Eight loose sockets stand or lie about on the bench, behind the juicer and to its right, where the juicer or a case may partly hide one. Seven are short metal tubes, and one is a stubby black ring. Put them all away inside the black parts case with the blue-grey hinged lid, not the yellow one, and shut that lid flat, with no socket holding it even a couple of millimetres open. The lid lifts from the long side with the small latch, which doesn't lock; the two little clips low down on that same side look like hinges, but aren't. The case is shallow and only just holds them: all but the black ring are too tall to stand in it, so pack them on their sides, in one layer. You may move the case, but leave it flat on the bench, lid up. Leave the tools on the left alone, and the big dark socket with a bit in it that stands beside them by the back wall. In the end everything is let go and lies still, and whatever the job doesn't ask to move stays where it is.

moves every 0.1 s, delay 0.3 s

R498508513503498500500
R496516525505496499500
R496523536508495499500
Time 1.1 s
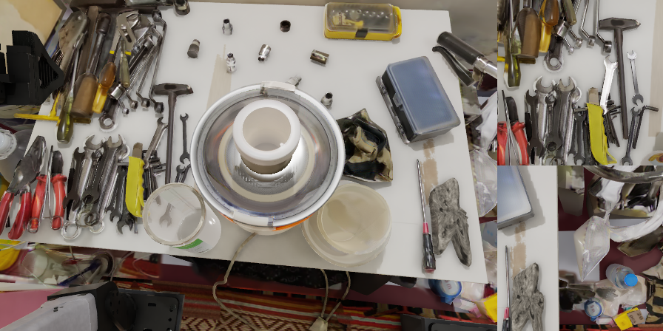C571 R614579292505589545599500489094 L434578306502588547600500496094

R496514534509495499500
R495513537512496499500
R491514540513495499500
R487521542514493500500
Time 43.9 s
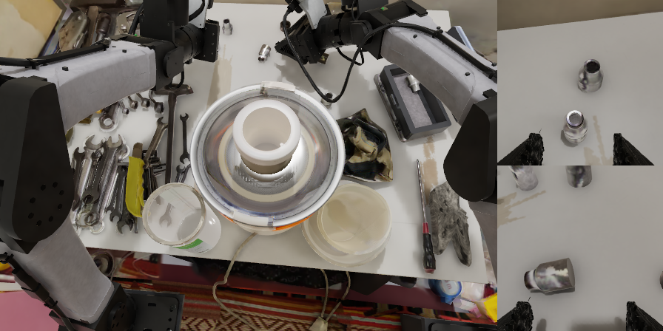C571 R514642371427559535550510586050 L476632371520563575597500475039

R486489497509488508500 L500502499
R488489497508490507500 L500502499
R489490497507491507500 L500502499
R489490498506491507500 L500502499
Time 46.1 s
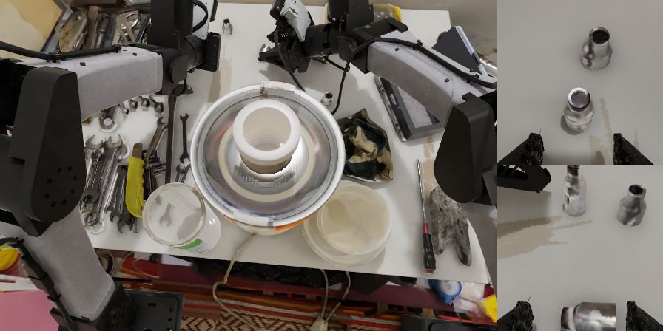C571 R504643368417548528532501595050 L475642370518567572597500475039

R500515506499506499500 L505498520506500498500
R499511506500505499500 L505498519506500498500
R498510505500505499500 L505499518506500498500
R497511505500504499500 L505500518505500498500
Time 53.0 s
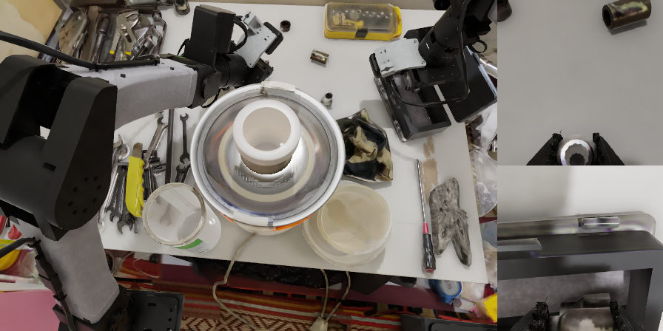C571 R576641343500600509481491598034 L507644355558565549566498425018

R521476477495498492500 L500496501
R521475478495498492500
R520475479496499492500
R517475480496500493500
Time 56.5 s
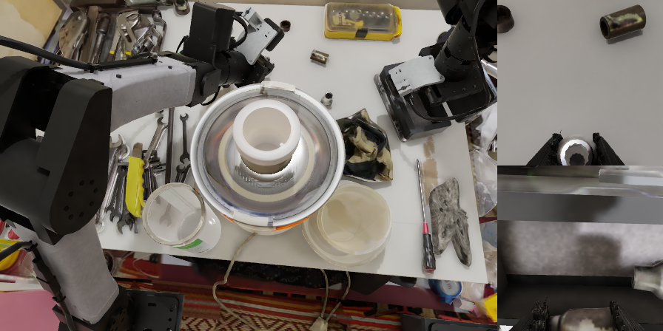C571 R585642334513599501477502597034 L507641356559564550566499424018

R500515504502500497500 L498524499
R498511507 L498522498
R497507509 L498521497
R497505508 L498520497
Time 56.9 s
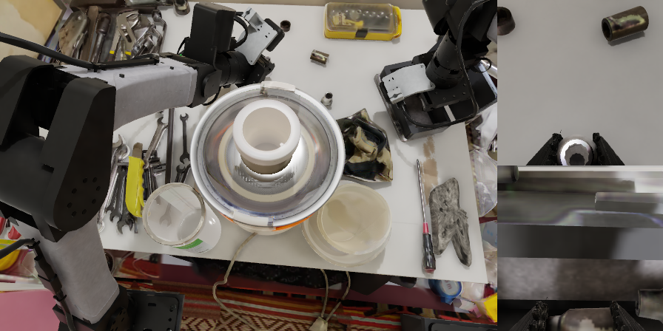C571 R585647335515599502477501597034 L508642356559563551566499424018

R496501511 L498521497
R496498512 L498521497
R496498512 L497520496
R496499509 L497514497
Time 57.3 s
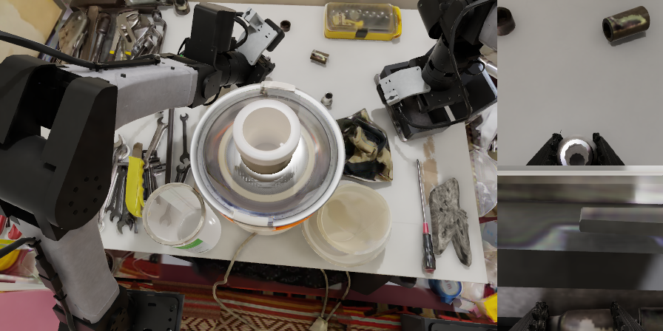C571 R585650336516599501478502597034 L508642357559562551566499424018

R497499504 L499505499
R498499500
R498499498
R498499498
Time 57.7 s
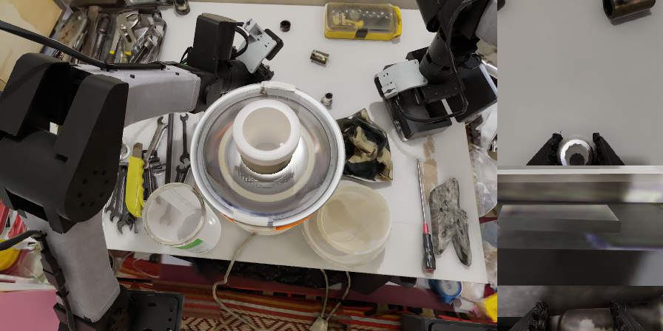C571 R584649340515599504478499598034 L507648355559564550566499425018

R498499498
R499499498
hold
hold
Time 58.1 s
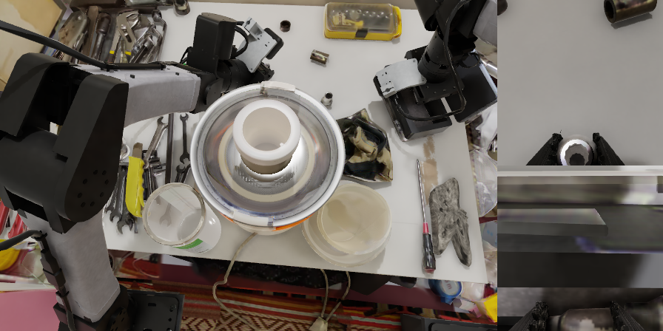C571 R584649340516599504478500597034 L507647356559563550566499425018

hold
hold
hold
R500500500500500500514 L499501500500500500519
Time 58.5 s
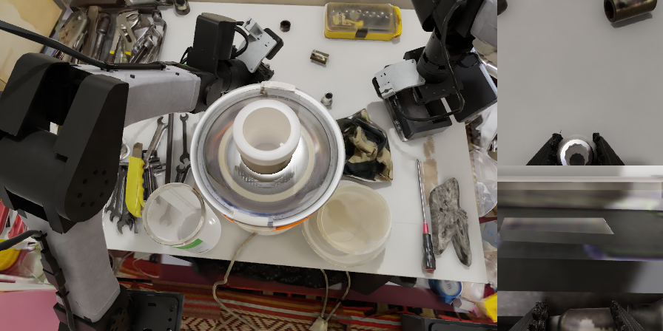C571 R584649340517598503477501597034 L507647356559563550566499425018

R500500500500500500507 L499501500500500500519
L499501499500500500512
L499502499
L499502498
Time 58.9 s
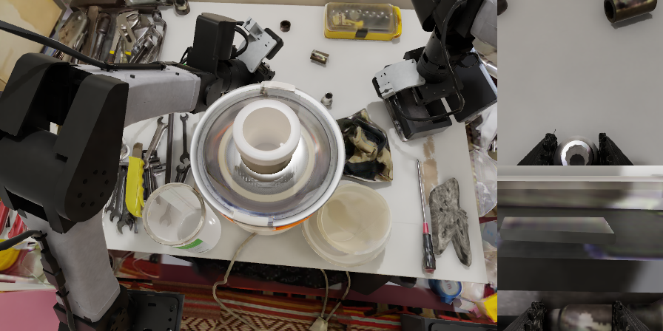C571 R584649340517598503477501597041 L507647356559563550566499425030

hold
hold
R500485501 L496489496
R500470502 L492478494
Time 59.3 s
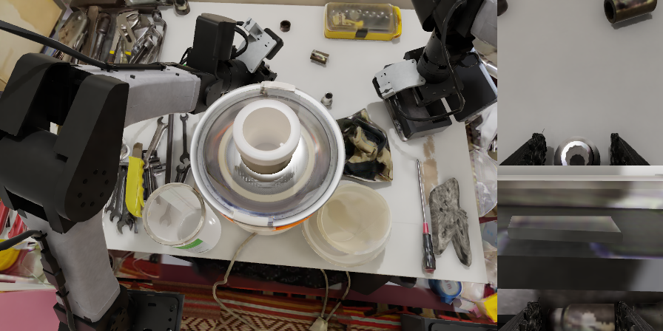C571 R584649340518598503477501597041 L507647356559563551566499425036

R500457500 L488468490
R501453494 L487455487
R498465494500504501500 L483448495502497499500
R495476500503509503500 L479450502502495499500
R490490509507512505500 L476464515500489500500
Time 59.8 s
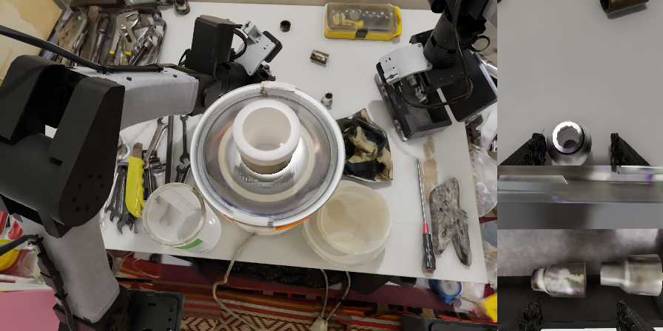C571 R583639343517598508477496597041 L506646353558564550566498425036

R486496517511514506500 L475474527499484500500
R485500519511512506500 L478477532500483500500
R482500527514513508500 L477479538500481500500
R480500532516514510500 L474489540499478500500
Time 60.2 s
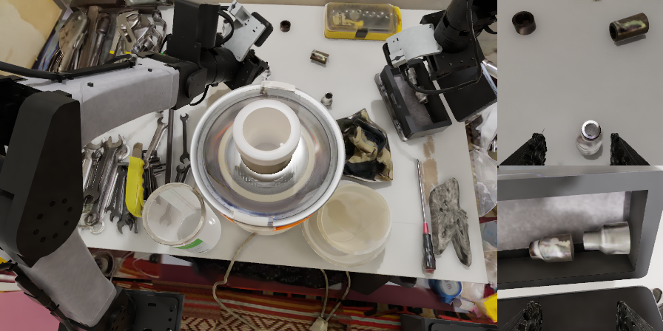C571 R582632344516598511485492599041 L502635355556562554569500428036

R482501530515512509500 L475498534497480500500
R480500534517512511500 L471504534496479500506
R477499536518513512500 L469504536496477500506
R479500532515511512500 L473500533497480500500
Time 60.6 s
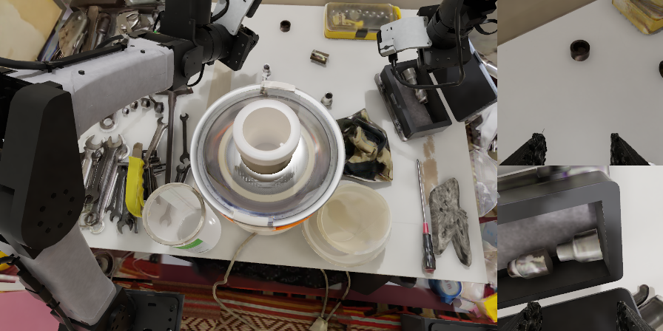C571 R579631349514597518498482598041 L497629365547560564580502440036

R477502531515511513500 L470503533497479500500
R474502533516512515500 L467507532497478500500
R476501531515510514500 L470508529497480500500
R472501533515511516500 L476506519497485500500
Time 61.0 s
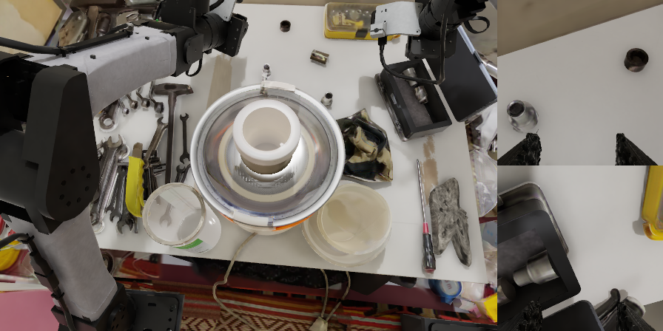C571 R576631356512595530511469594041 L491632375535562570589501455042

R469502535516512518500 L484500510498490500500
R465502538518513521500 L490494506499494499500
R462497541520514522500 L492493506500495499500
R460495540520514524500 L493493505500496500500
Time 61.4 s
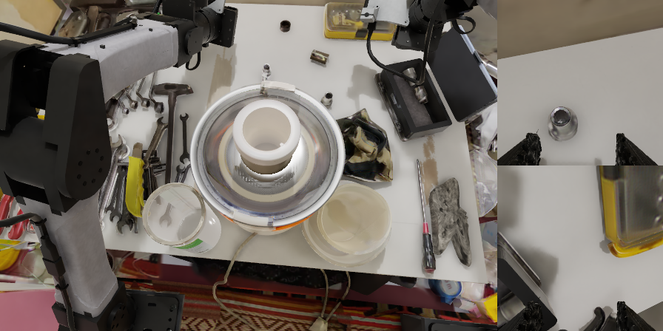C571 R571631363508592539526460588041 L485636381525563574595500468042

R459495540520513525500 L493493505500496500500
R459495538519513527500 L494494505500497500500
R458494537519512527500 L495496503
R457492536518511528500 L497500501
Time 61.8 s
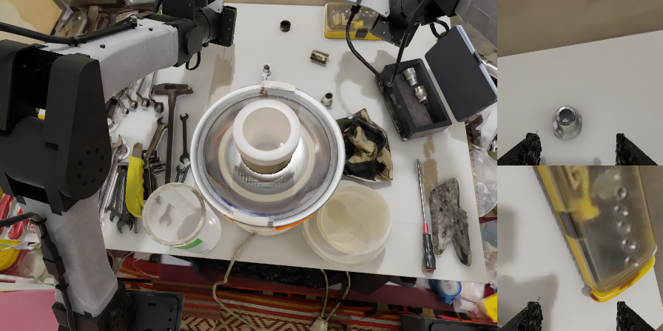C571 R563631371501586552544453577041 L484635382523563574596500470042

R456491534518511529500 L499502499
R455491531517510530500
R455489530517509531500
R453490527516508532500
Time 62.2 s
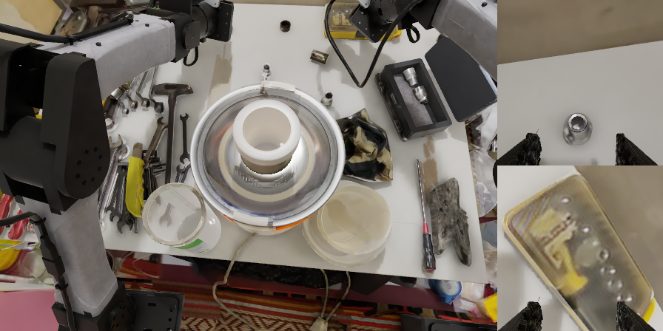C571 R553631378493577563563455563041 L482634383521563575596500473042

R452491524515507532500
R449496519514505533500
R448498516513504532500
R458496513511502526500
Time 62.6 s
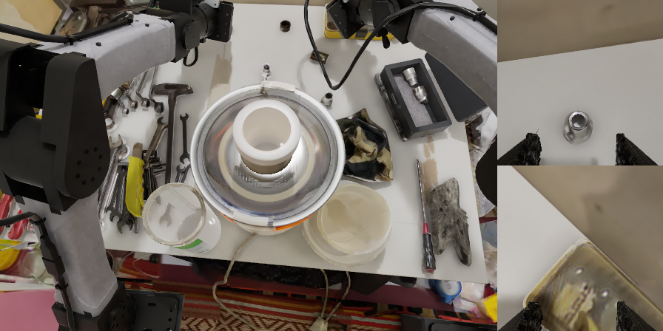C571 R542632384484568572580466550041 L482634383521563574596500473042

R465497510509501522500
R472496507508499518500
R475497506507499515500
R476500504507498513500
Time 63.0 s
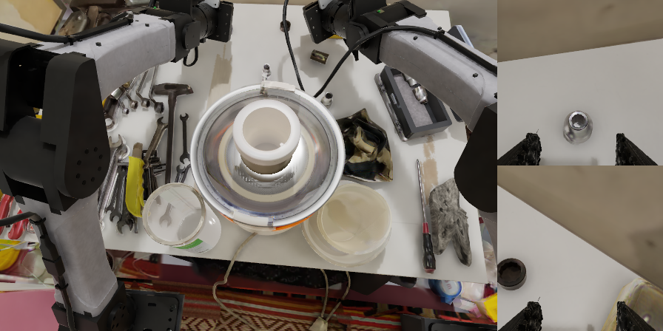C571 R530636386475559576589483543041 L482634383521563574596500473042

R477501503506497511500
R479499503506497510500
R481497504506497510500
R483496504507497509500
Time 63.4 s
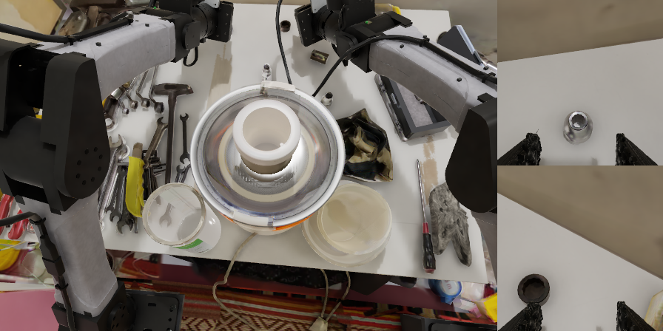C571 R526638386471556577591491540041 L482634383521563574596500473042

R483495504507497509500
R482496503507496509500
R484495503506496508500
R486495503506496506500
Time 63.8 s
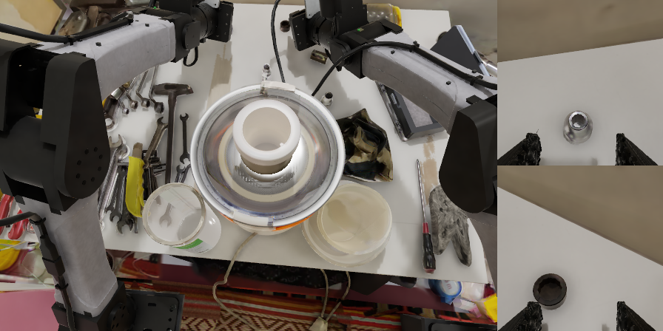C571 R523641386470556577592495540041 L482634383521563574596500473042

R488493503506496506500
R489492504506496505500
R489491504507496505500
R489491504507496505500
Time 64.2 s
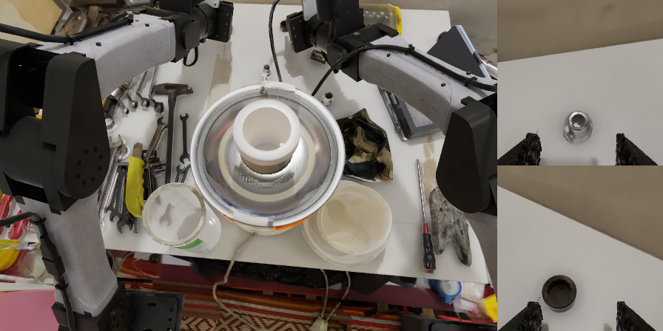C571 R522642386468555577592497540041 L482634383521563574596500473042

R490492504506497505500
R492492503505498504500
R494491504505499503500
R497492503504500502500
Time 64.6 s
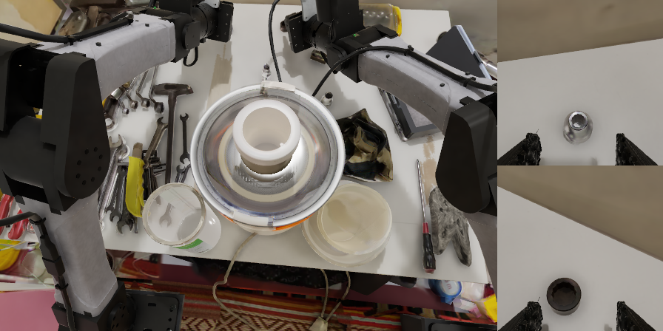C571 R521642386466553578591498541041 L482634383521563574596500473042

R499494503
R501498501
hold
hold
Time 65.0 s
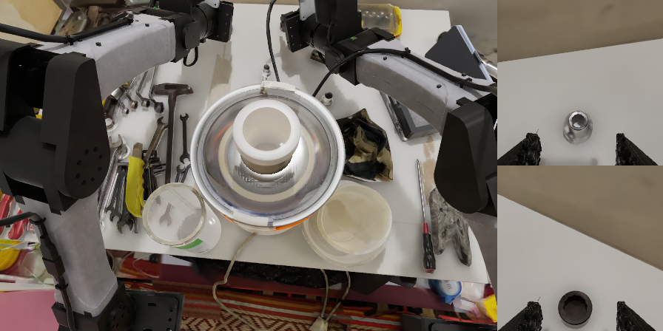C571 R519640386463549579591499543041 L482634383521563574596500473042

hold
hold
hold
hold
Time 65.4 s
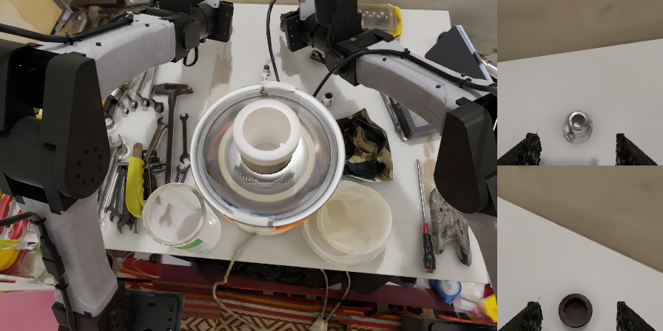C571 R518640387463549579591499542041 L482634383521563574596500473042

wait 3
R497509505 L501512506
R494516508 L503521511
R493517509 L503521512
R494516508 L504516513
R495509507 L504505514503500499500
R494502508 L505499516505500499500
R495500507 L504499514504500499500
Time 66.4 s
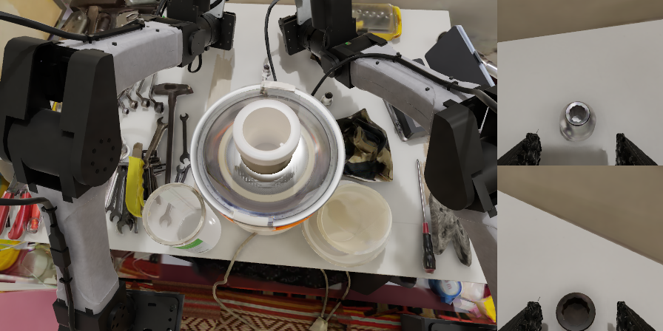C571 R518646388463549579591499542041 L482643384520566572596500473042

R496502505 L503501511503500499500
R497505503 L502500510503500499500
R498506503 L503499510503500499500
R498507503 L503499510503500499500
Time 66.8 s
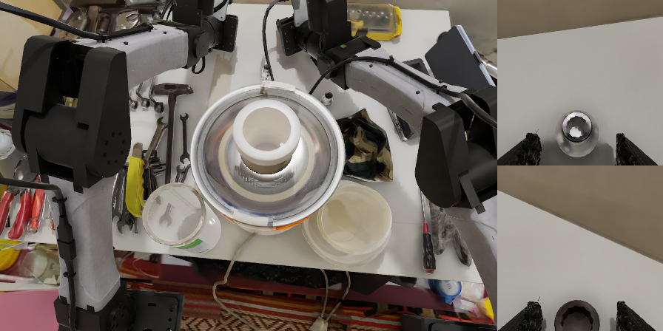C571 R516647390463548580591499543041 L483647387521566572596500473042

R498506503 L503499510503500499500
R498505502 L502498509503500499500
R498503501 L502496507
R499501501 L502493507503500499500
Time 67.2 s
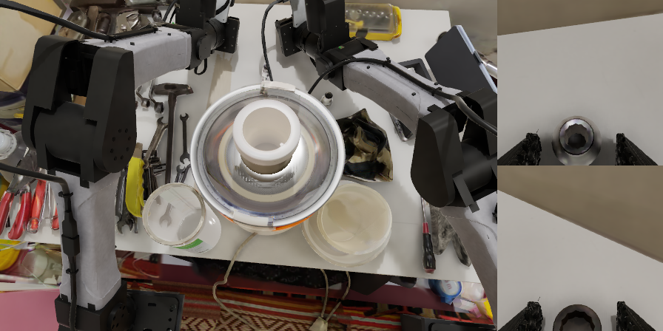C571 R516649391463548580591499543041 L484650388521566573596500473042

L501492506
L501492506
L501493505
L501493505
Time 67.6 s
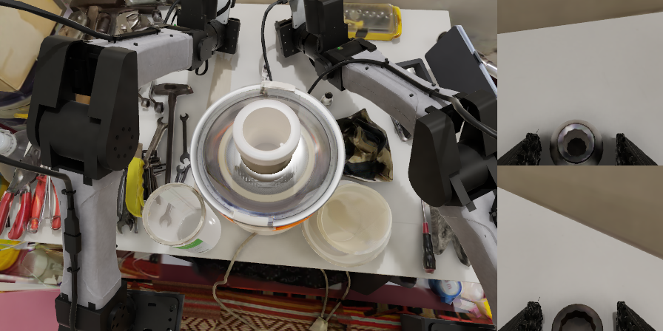C571 R516650391463548580591499543041 L484651389521565573596500473042

R500503499 L501494504
R500503499 L501496503
L500498501
hold
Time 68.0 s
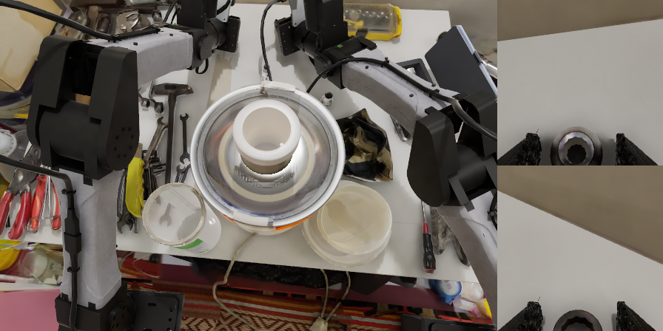C571 R516649392463548579590499543041 L484650390521564574596500473042

hold
hold
R501498501
R501498501500500500494 L500500500500500500494
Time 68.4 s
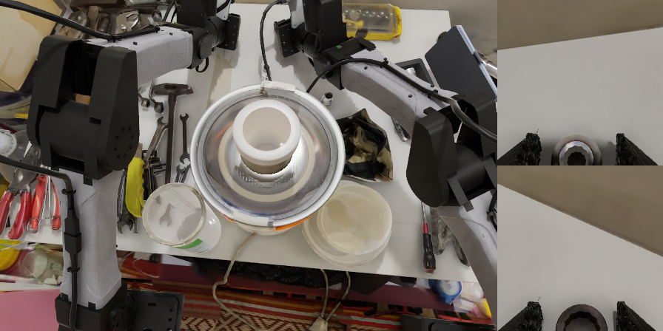C571 R515650391463549579590499543041 L484649390521563574596500473042

R500498501500500500494 L500500500500500500494
R501498501500500500488 L500500500500500500488
R501499501500500500488 L500501500500500500488
R501501500500500500488 L500501500500500500488
R501501500500500500488 L500500500500500500488
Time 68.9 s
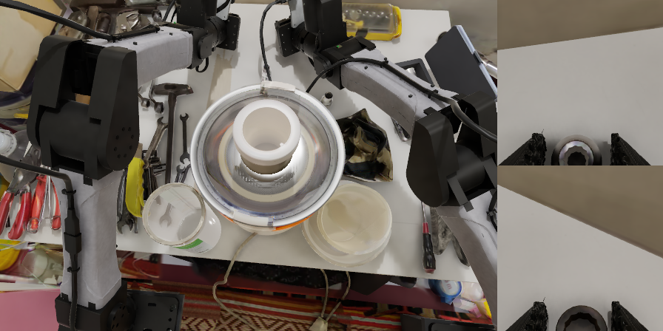C571 R515650391463549579590499543033 L484649390521563574596500473035

R501501500500500500488 L500501500500500500488
R501501500500500500488 L500500500500500500488
R501501500500500500494 L500501500500500500494
R501501500500500500494 L500501500500500500494
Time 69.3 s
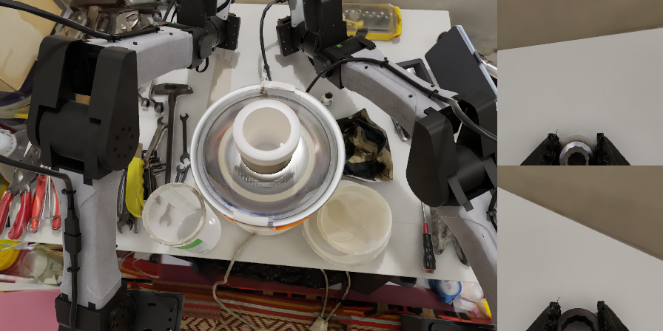C571 R515650391463549579590499543021 L484649390521563574596500473022

R504478500500501500494 L501482489500500500494
R508454500499502501504 L502463478500501500504
R522452497498505503500 L507465466500503500500
R534450494496508505500 L512468458500505500500
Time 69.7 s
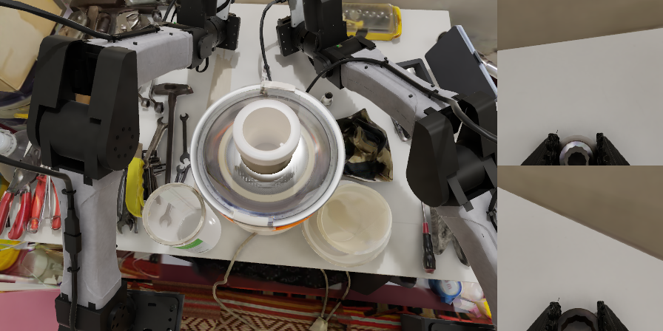C571 R515650391463549579590499543021 L484649390521563575596500473022

R544448494498511508500 L520474456502506500500
R539448500501510508500 L520479467503506499500
R540452498503511508500 L518481468504505499500
R537454494504511509500 L515478469506505498500
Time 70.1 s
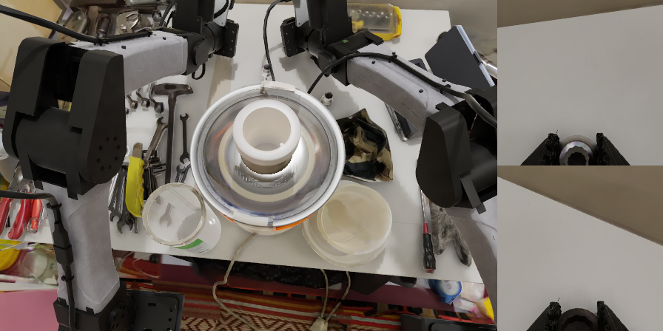C571 R519648388466555576592502540021 L485646381522566572596500471022

R539455489503512509500 L515475463506506498500
R529450495506510509500 L514476470506505498500
R532446496509510510500 L511476483506504498500
R536448493509511510500 L505476495506502498500
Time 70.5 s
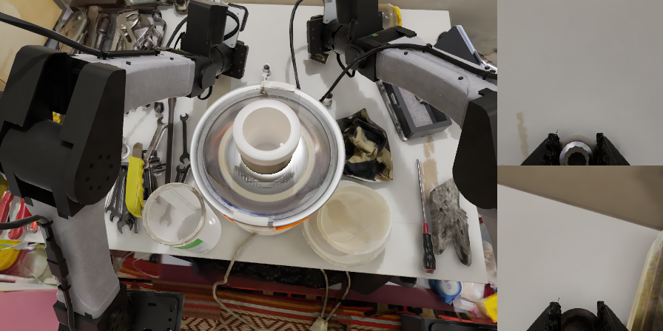C571 R533647384472560575595508529021 L490649370525568569594499466022

R543453487507512509500 L502475499506501498500
R536454493508511508500 L501476499505501498500
R534455491509511508500 L501477498505501498500
R531457487509510509500 L501477498505501498500
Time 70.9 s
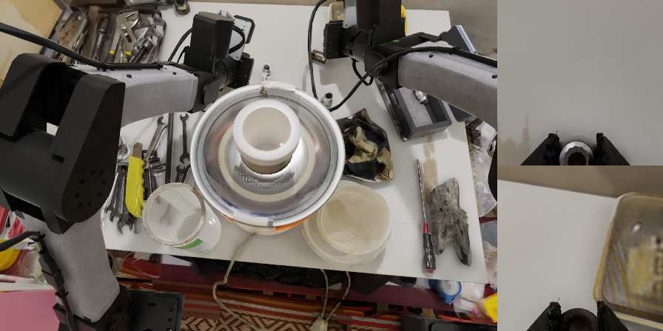C571 R542645378475561575597514520021 L492649364528567569593499463022

R534460480508511509500 L502478499505501498500
R527459487508509508500 L502482501504501499500
R528458487509509508500 L502491501
R528461484509510507500
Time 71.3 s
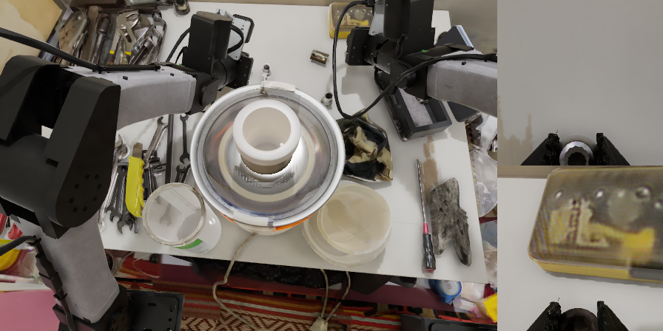C571 R553644372480562576598519510021 L492646364528566570593499463022

R531466477508510507500 L500504498
R526466483508509506500 L500504498
R524467486509508506500 L500504498
R520470488508508505500 L501504498
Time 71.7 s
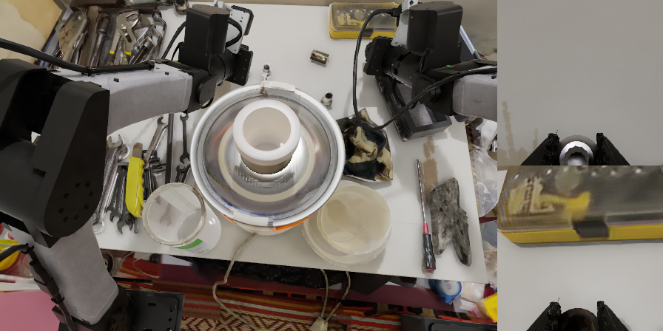C571 R562642364484563576597524501021 L493642364529563572593500463022

R519472487508507505500 L501503498
R518473489507506504500 L500503499
R517474491507506503500 L500503499
R515474494507505503500 L500503499
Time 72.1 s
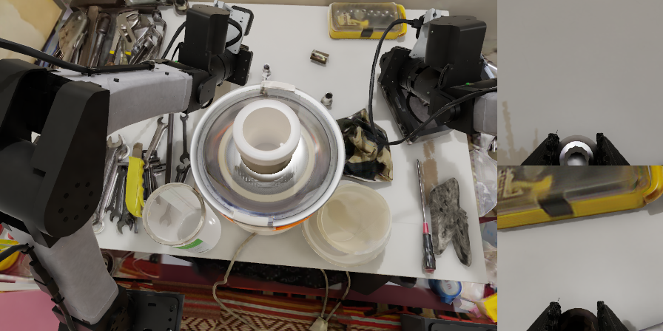C571 R567641357486562577596528495021 L493642364529563572593500462022

R514475495507505503500 L500503499
R513476495507505502500 L500503499
R513477494507504502500 L500503499
R512479493506504502500 L500503499
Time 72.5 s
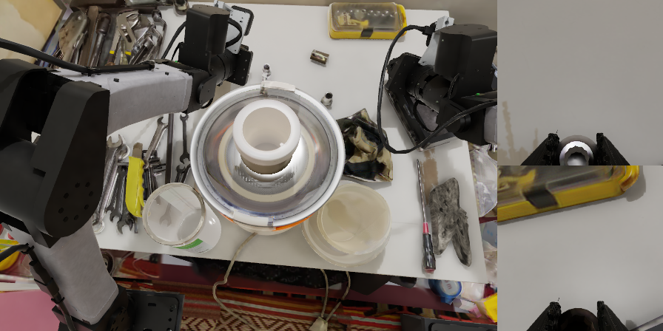C571 R570641354488562578595530491021 L493642364529563572593500462022

R511480495505504501500 L500503499
R509481497505503501500 L500503499
R507481498505503501500 L500503499
R507481498505502501500 L500503499
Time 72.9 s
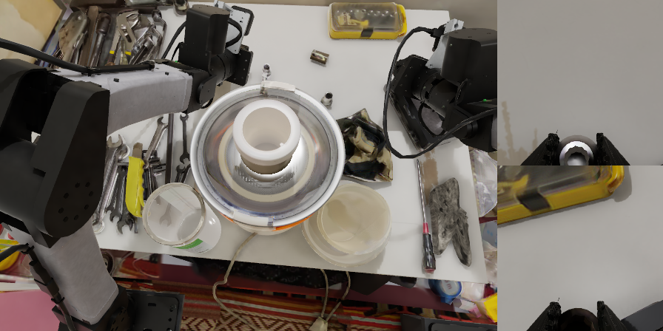C571 R573640352489561579594532489021 L493642364529563572593500462022

R507481498505502501500 L500503499
R507481498505502500500 L500503499
R505482500505502500500 L500503499
R502484503505501500500 L500502499
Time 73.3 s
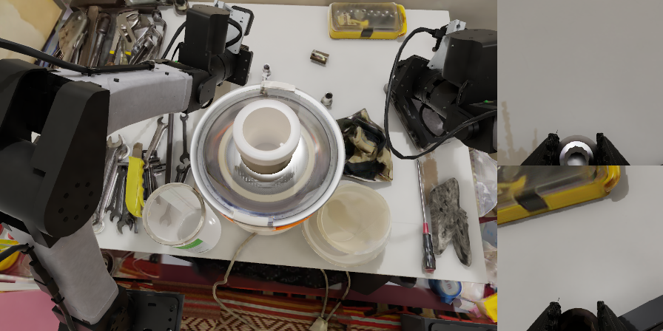C571 R573639352489560579594532489021 L493642364529563572593500462022

R501490503503500501500 L500502500
R500496502
hold
hold
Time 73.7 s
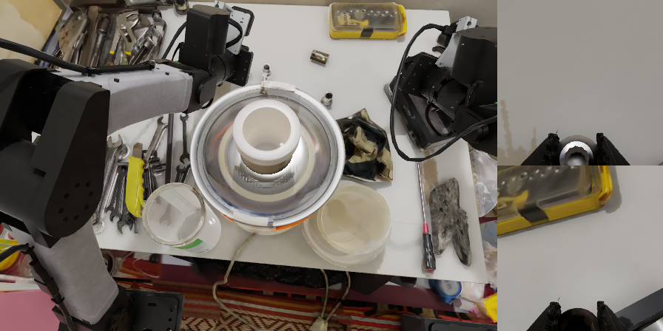C571 R575635351490558581594532488021 L493642364529563572593500462022

hold
hold
hold
hold
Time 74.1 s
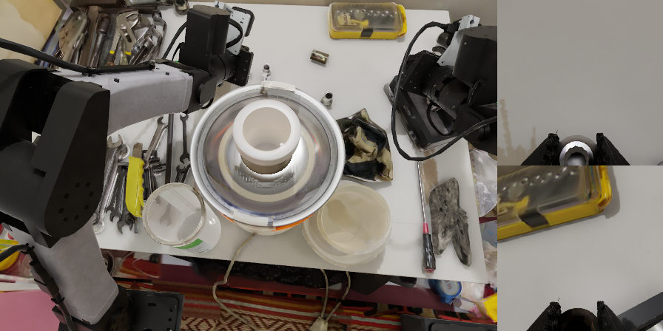C571 R575635351491557582594533488021 L493642364529563572593500462022

hold
R504502496500502500500 L500507500
R508503492500504500500 L500514500
R513507488500506500500 L500517500
R516507489501508500500 L500516501
R515504494501508499500 L500509502
R511504499502506499500 L501503504504499498500
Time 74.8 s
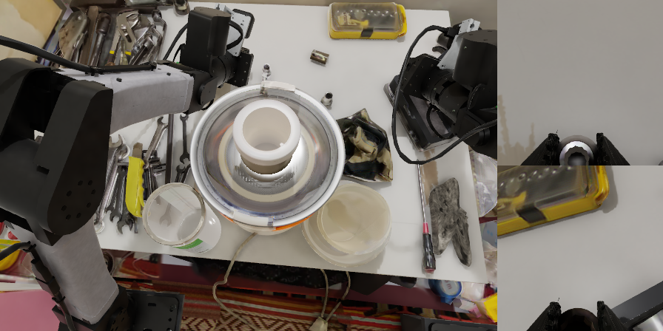C571 R576636350491558581593533487021 L493645364529565570593500462022

R507504502502504499500 L501500504504499498500
R506507502502503499500 L501500504504499498500
R505511501500503498500 L501501503503499499500
R505514500499503498500 L500501503503499499500
